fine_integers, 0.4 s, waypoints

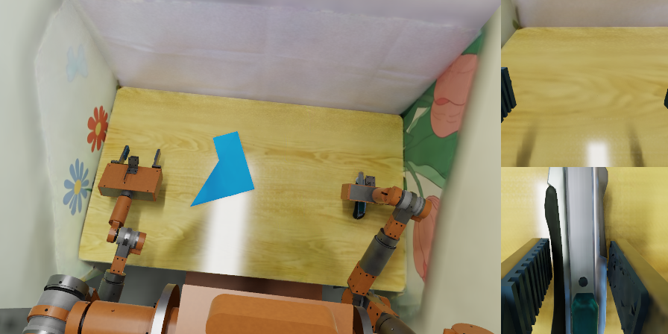R 414 -288 44, 26 0 -97, -2 -100 -1, 32. L 458 392 80, 92 0 -39, 0 -100 0, 88. Camera 72 36 1247, 31 2 -95, 11 -99 2
41365,-28773,4422,-31105,309,-4038,3168,45776,39160,8011,-26140,0,-17353,8800

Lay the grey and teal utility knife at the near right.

41427,-29855,4035,-31087,93,-3944,2130,45574,39341,7950,-26128,-20,-17350,8800
